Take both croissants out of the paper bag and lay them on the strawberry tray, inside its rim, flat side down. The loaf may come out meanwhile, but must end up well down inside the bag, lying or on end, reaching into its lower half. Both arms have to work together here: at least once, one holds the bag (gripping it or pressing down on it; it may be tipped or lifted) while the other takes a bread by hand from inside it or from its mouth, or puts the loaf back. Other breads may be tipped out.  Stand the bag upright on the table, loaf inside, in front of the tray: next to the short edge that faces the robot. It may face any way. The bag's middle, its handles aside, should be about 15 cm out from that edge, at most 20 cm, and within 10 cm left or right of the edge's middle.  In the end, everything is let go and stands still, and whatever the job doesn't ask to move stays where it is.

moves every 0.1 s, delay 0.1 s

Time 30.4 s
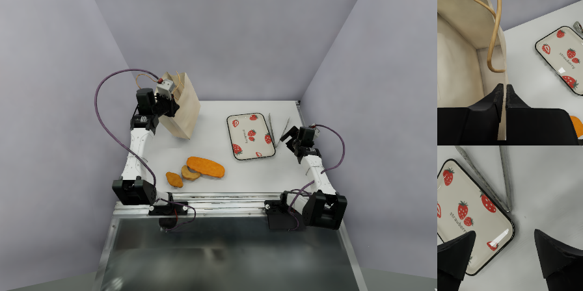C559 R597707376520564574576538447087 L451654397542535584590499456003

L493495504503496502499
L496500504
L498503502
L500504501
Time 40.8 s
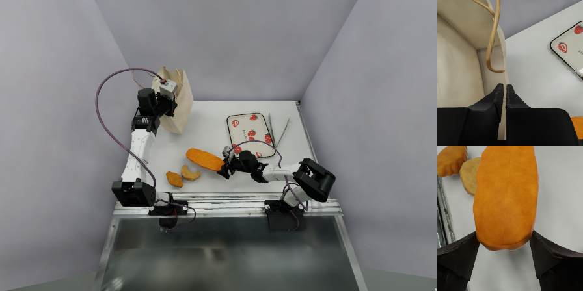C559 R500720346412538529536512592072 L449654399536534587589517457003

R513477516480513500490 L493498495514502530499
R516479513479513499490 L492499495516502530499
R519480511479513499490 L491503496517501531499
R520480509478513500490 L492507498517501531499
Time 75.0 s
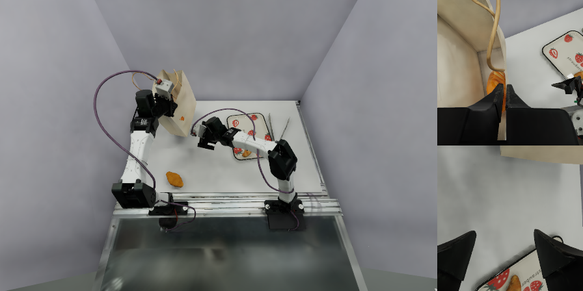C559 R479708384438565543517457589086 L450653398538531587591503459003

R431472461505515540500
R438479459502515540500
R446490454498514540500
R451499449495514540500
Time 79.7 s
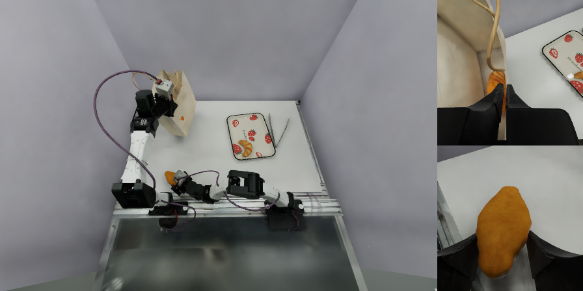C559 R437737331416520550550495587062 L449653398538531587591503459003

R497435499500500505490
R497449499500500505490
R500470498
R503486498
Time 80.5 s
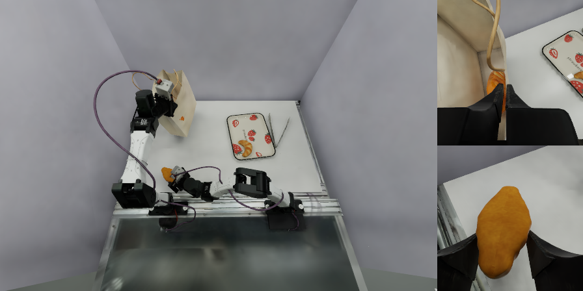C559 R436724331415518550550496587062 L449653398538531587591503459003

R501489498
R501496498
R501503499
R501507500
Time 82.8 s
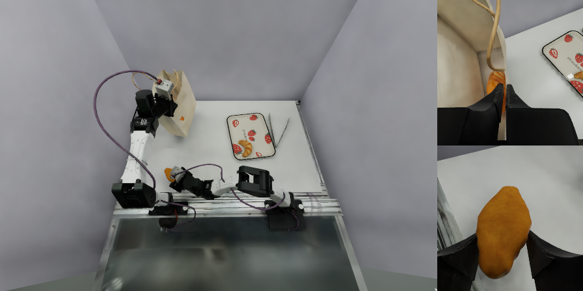C559 R441729334418531548545483588062 L449653398538531587591503459003

R556479559517497461490
R560472559515496462490
R562471558514496462490
R564472559512496462490
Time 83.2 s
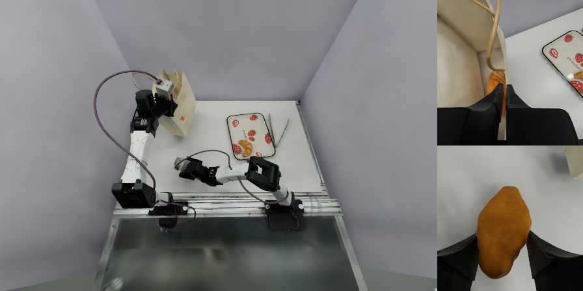C559 R459729352435554553533457584062 L449653398538531587591503459003

R567472560511496462490
R569471560509496463490
R571470559508497464490
R572470557506497466490
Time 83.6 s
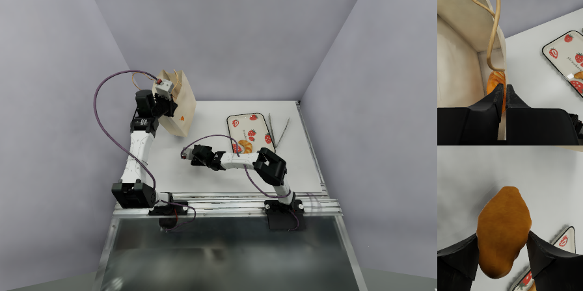C559 R479727372456569558515442580062 L449653398538531587591503459003

R572469556505497466490
R574468555504497467490
R574468554503497467490
R577472552501496466490
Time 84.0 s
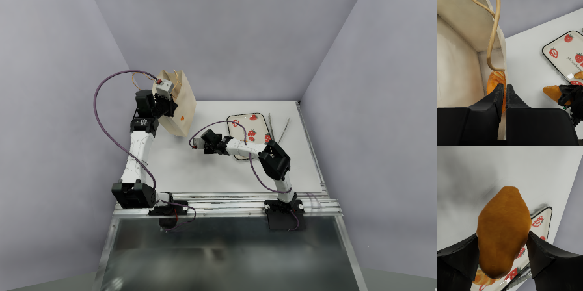C559 R500723390478578559497439579061 L449653398538531587591503459003

R579476549498496465490
R579482547495494464490
R580489544491492463490
R581495540487488462490
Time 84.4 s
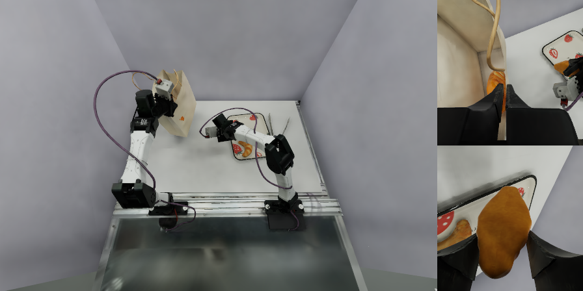C559 R521715407497581558480443580061 L449653398538531587591503459003

R582495536484485462490
R582492535481481464490
R580489534480479466490
R576489534482482472490
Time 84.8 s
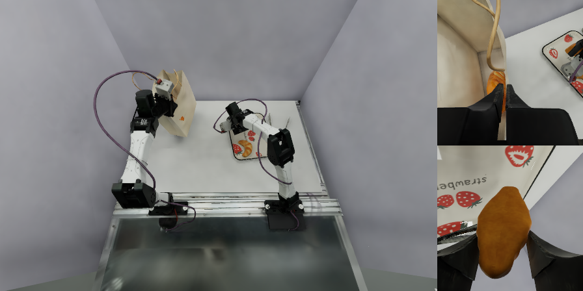C559 R545714421516586549459461582061 L449653398538531587591503459003

R572493531484486478490
R548497517487490484490
R525499504490492489490
R507500495492493493490
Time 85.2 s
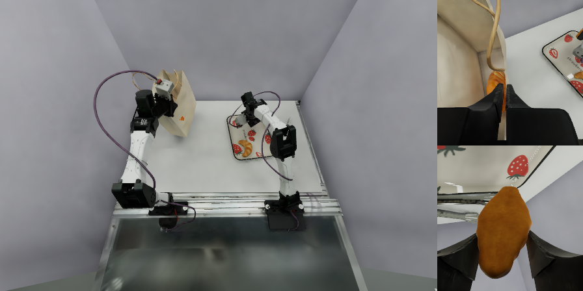C559 R566712433527587541447478582061 L449653398538531587591503459003

R497498493494494495490
R497497494495495496490
R497497494496497497490
R498497495497497497490
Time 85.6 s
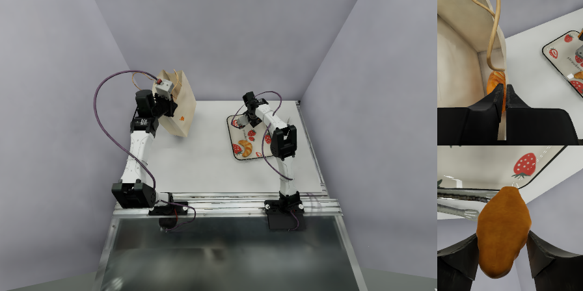C559 R567712432529587539443483580061 L449653398538531587591503459003

R499499496498499498490
R501500498
R502500499
R502499501
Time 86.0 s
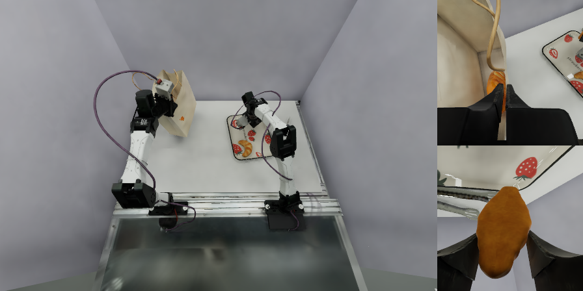C559 R566712431529588537441486579061 L449653398538531587591503459003

R502500501
R502500501
R502500501
R502499501
hold
R504510508503501497508
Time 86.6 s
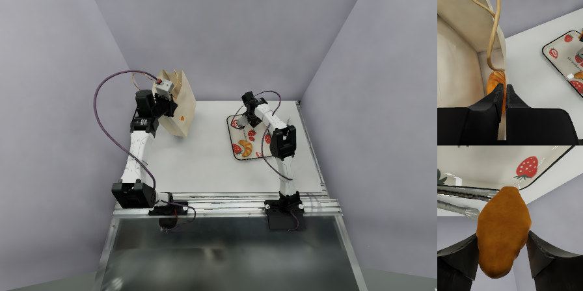C559 R566712431530588537441486580061 L449653398538531587591503459003

R508520515505501494500
R502530510504501494500
R496539500501501495508
R486532491
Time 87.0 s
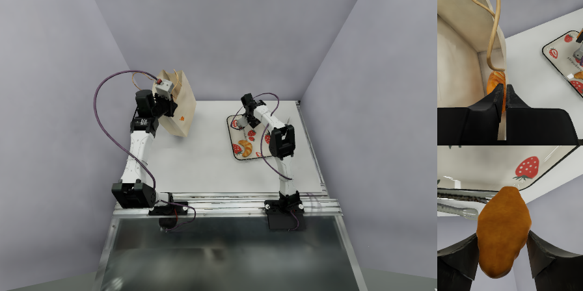C559 R567717433534586539441487580062 L449653398538531587591503459003

R477521487
R471514485502499501500
R471514483501499503500
R474515482499500505500
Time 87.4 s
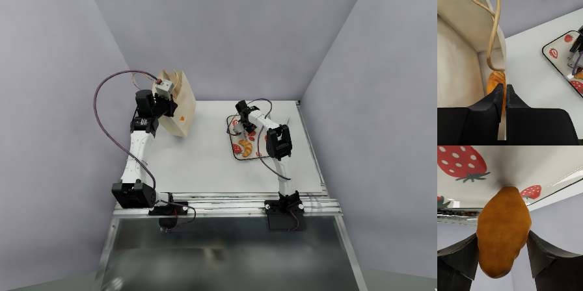C559 R561724429536585538439490579063 L449653398538531587591503459003

R475517481496499508500
R477517482494499510500
R477518482492498511500
R480517484492498511500
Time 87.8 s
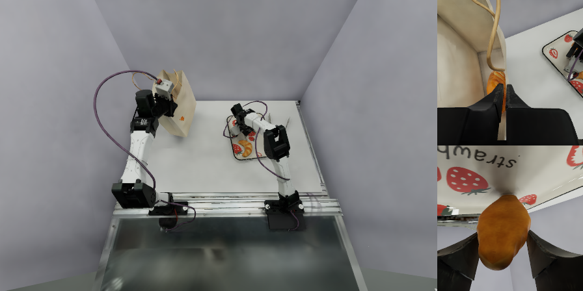C559 R556726427536585539439489579063 L449653398538531587591503459003

R483516485492498510500
R487514487493498508500
R490512488494499506500
R492510489495499505500
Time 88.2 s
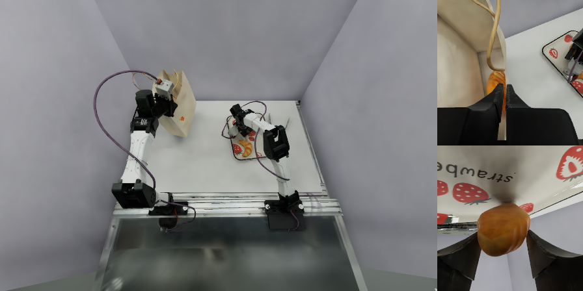C559 R553728425530588537439488578063 L449653398538531587591503459003

R494509490495499504500
R495509490495499504524
R495509490495499504524
R496507491496500503518
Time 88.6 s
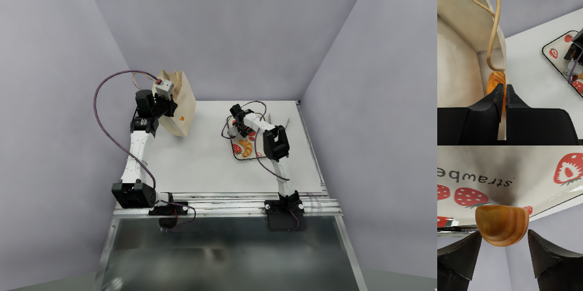C559 R552729425528589536439488578077 L449653398538531587591503459003

R498504493
R499500497
R501498499
R502497501
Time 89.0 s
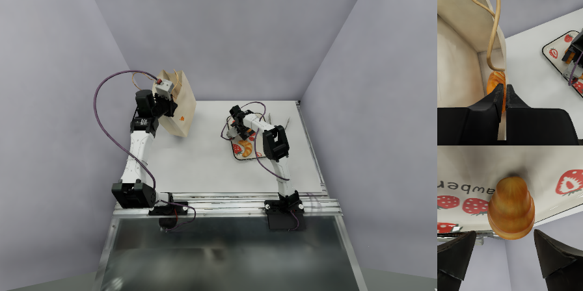C559 R551732422526591532439489579086 L449653398538531587591503459003

R502493491494498502500
R503489481488497504500
R504470484488497507500
R505450490490497511500
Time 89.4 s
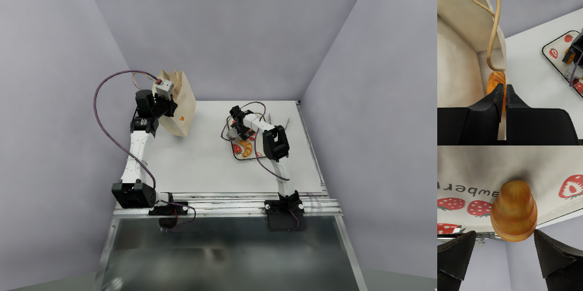C559 R551732420525593528439492579086 L449653398538531587591503459003

R505442500496498511500
R507440509502499511500
R507455507503499507500
R505471504502498504500
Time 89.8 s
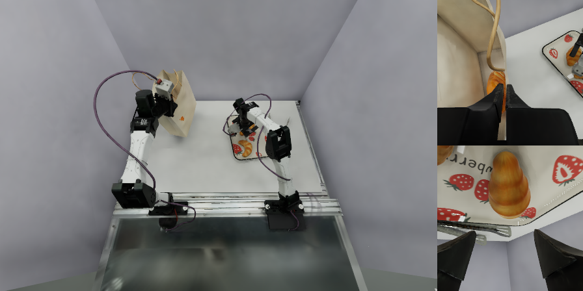C559 R551721419516596522439492579086 L449653398538531587591503459003

R503482502501498502500
R502485503
R502484505503498501500
R502483507504499502500
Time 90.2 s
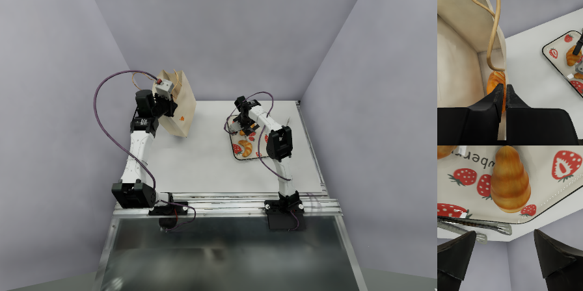C559 R551719418515597520439493579086 L449653398538531587591503459003

R502484507504499502500
R502486505503500501500
R502489504
R501494501
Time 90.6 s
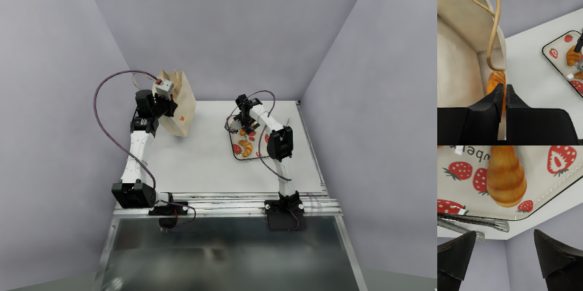C559 R552716420513596523438490578086 L449653398538531587591503459003

hold
R501502499
R501504499
R500504499
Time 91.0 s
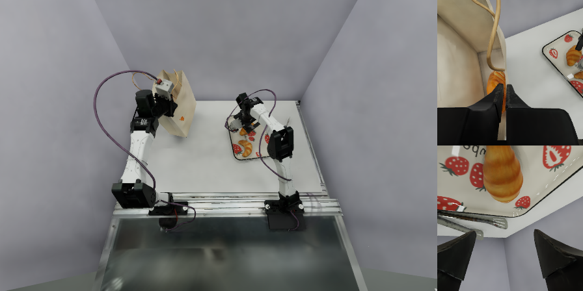C559 R552714420513596524438489578086 L449653398538531587591503459003

R500504499
R500504499
R500504499
R500504499
R500504499
R500504499
R500504499
R500504499
R500503500
R499502500
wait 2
R505496496501504501500
R511490491501508501500
R524473483503513502500 L509504491498504501499
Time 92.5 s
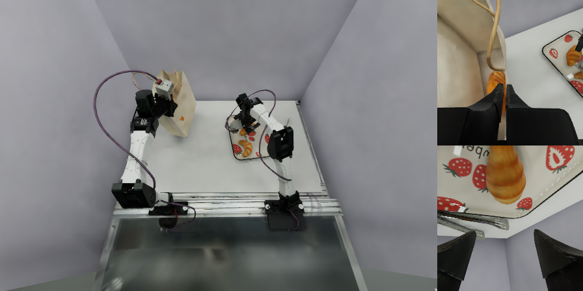C559 R552716419514597522439491579086 L449653398538531587591503459003

R535451478507517503500 L517507482495508502499
R545436472508520504500 L532506468494514503499
R549430470509522503500 L545503455493519504499
R549433468508523502500 L557497446495523504499
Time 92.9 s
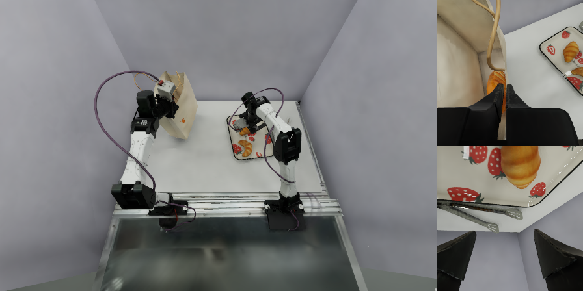C559 R561705413513596524450485585086 L453654394541534584589503455003

R549442466506523501500 L561493442496525504499
R548447465504523501500 L560492442496526505499
R548445466505523501500 L559493444496526505499
R547437471510523503500 L558496444495525505499
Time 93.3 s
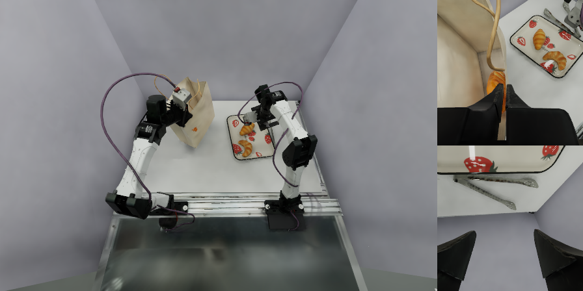C559 R574688405515595527469479593086 L471651378559537571576505435003

R546431475514523504500 L558499443495525505499
R544432475516522504500 L555500444495524506499
R542436474518522504500 L551498447496523506499
R539445469517521504500 L551499449497522506499
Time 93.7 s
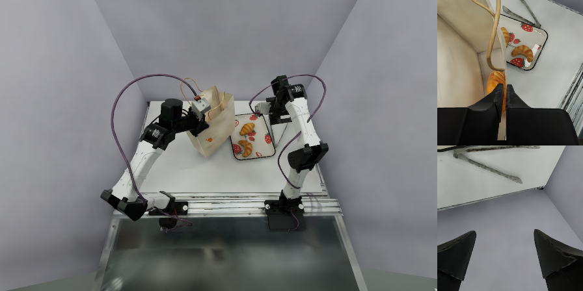C559 R586670399517592536490465593086 L491649361575541551555504416003

R538449466517520504500 L553503452496522507499
R538447467518518504500 L556509452495523508499
R538446468519517504500 L557511452495523508499
R537447475519512503500 L554512453496522507499
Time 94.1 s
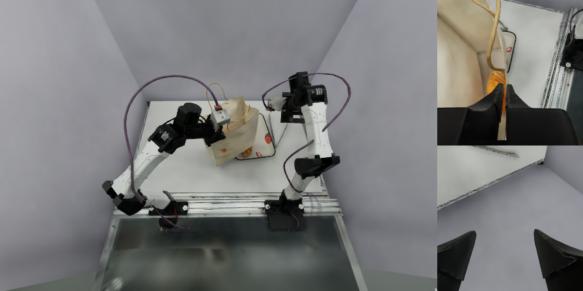C559 R597656389520587546507452587086 L509647345585544529531504405003

R534450481519506502500 L552511454497522506499
R537461492518503503500 L552513454497522506499
R540470502517501503500 L554516453498523505499
R540484511518503506500 L555521454498522504499
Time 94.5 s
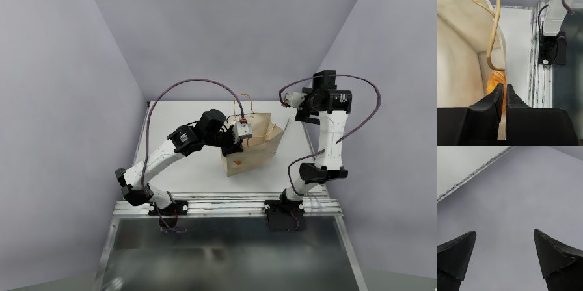C559 R610643381524579556518440578086 L526649330588548508508502400003

R537498518517504508500 L555523455499521503499
R528507515516505509500 L542526467499516501499
R523504512517507509500 L529528478500512500499
R515497509516506506500 L513528488500507500499
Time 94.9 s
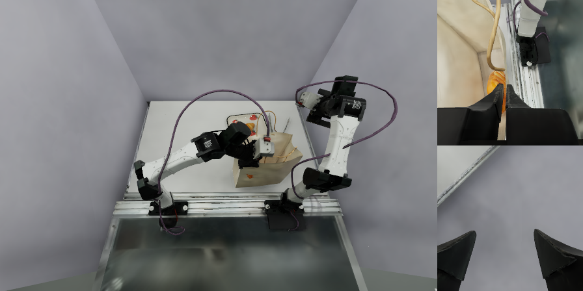C559 R623647379523577559530436571086 L540657318585552491489500401003

R511491507515505504500 L504532494499505502499
R506487510513503502500 L500528493499504502499
R504488511510502502500 L498520492499504501499
R502489512509501501500 L497509493500504499499
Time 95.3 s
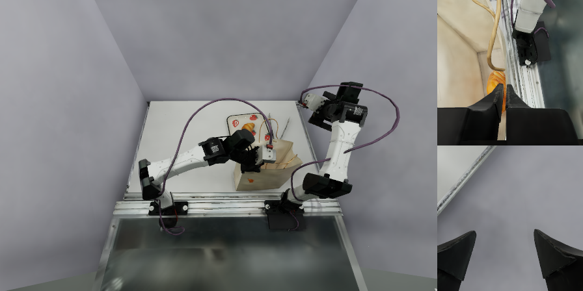C559 R626649378523574564536433565086 L543666317583554488487499401003

R502490511507501501500 L496507492499503500499
R502491510507501501500 L496506493499503501499
R502491509506501501500 L496505493499503501499
R502492508506500500500 L496505493499503502499
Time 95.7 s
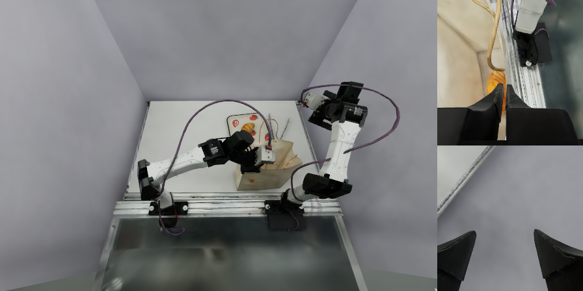C559 R626648379523572565536431563086 L543667317584553488486499401003

R502494506504500500500 L496505493499503502499
R502496504 L496505493499503502499
R501499502 L496505494499503502499
R500500500 L497505495499502502499
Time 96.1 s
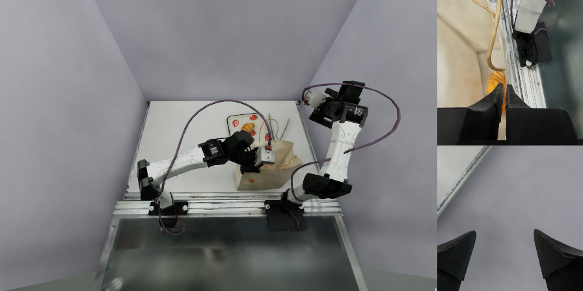C559 R626646381523569569537429560086 L543667317584553488486500401003

L498504496
L498504497
L498504498
L498504499
L498504499
L498504499
L498504499
L498504499
L498503499
L498503499
L498503499
L498503500
L499503500
L499503500
L499503500
L499503500
L499503500499500501530
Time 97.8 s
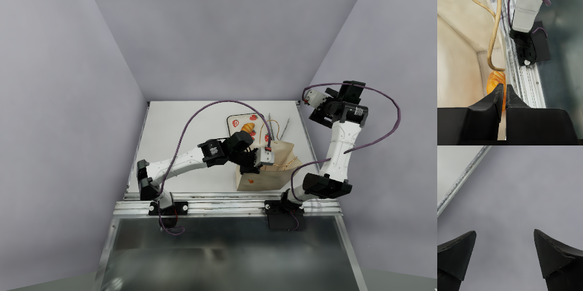C559 R626646381523569569537429560086 L542667316584553486484500401003

L499503500499500501530
L500502500499500501526
L503498503
L504497503
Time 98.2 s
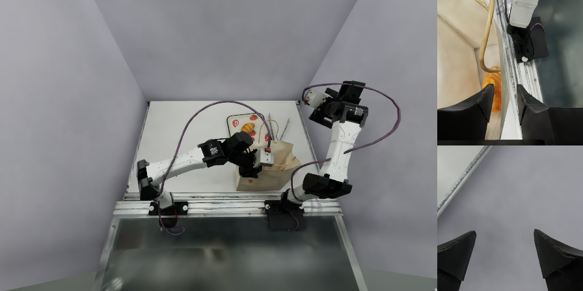C559 R626646381523569569537429560086 L541669315582555485483498401031

L504497503
L504497502
L504490501500500495500
L505483499499500493500
L502469498498501489500
L499455498497501486500
L493439500498500482500
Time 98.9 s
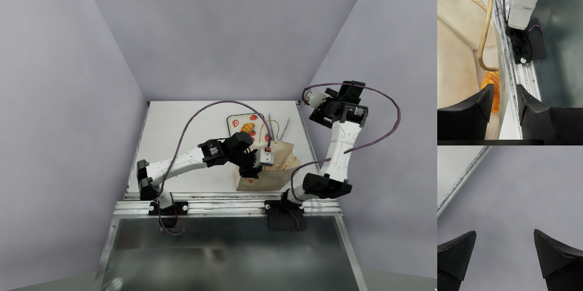C559 R626646381523569568537429560086 L541668314582554483483496402032

L488423503500499478500
L488423504502498478500
L490431503503499480500
L495452502503499486500
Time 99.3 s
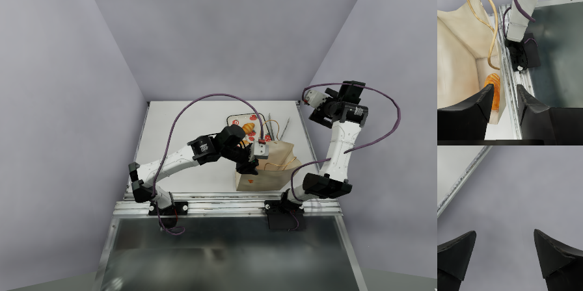C559 R626646381523569568537429560086 L538655314589543483483495402032

L500469504502499490500
L502478505502499493500
L502480505502499493500
L502480505502499493500
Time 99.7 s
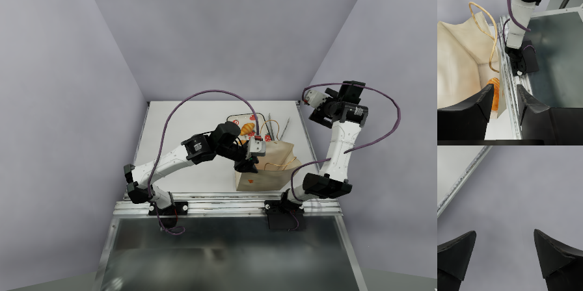C559 R626646381523569568537429560086 L537650314590539483483496402032

L502480505502499493500
L502481505502499493500
L502484503502500494500
L501490501502500496500
L500495500
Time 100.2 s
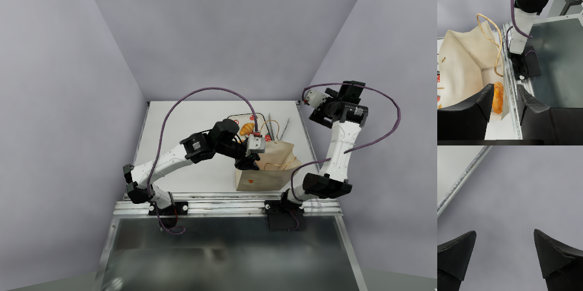C559 R626646381523569568537429560086 L537646315592535484484499401032

L499498499
L498499499
L498500499
hold
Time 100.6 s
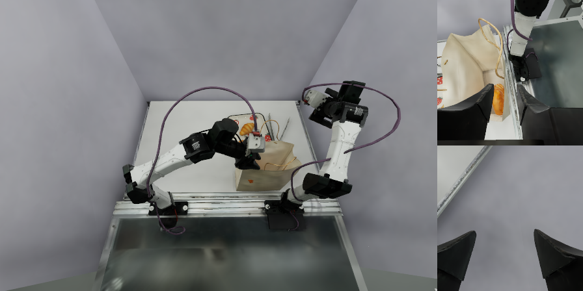C559 R626646381523569568537429560086 L537645315593533484483500401032

L500502500
L500504500
L501504500
L501504500
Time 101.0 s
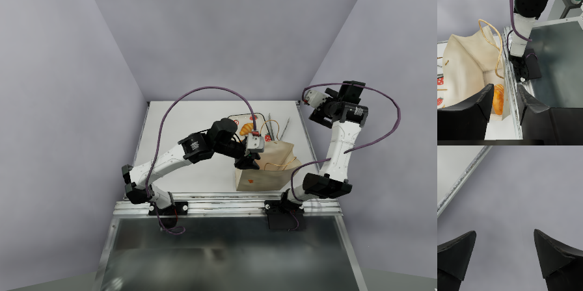C559 R626646381523569568537429560086 L537644315593533484483500401032

L501504500
L501504500
L501504500
L501504500
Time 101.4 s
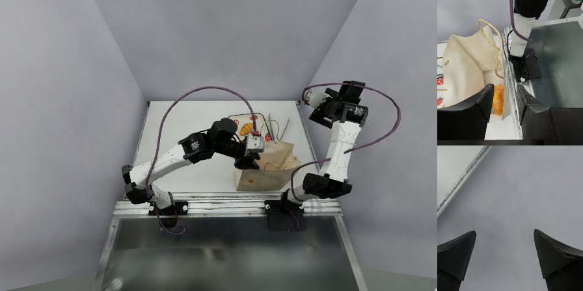C559 R626646381523569568537429560086 L537644315593533484483500401032

L501503500
L500503500
L500503501
L500503501
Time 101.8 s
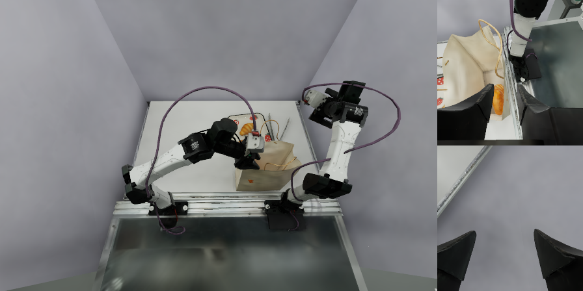C559 R626646381523569568537429560086 L537644315593533484483500401032

L500503501
L500503500
L500503501
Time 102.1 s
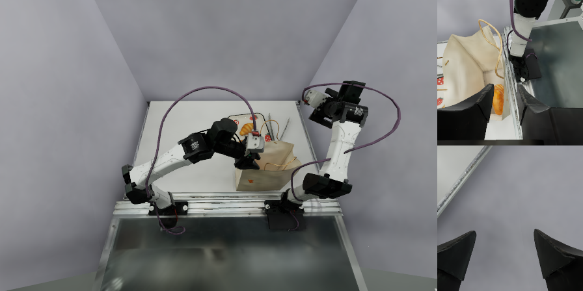C559 R626646381523569568537429560086 L537644315593533484483500401032

L500503500
L500503501
L500503500
L500503501
L500503500
L500503500
done
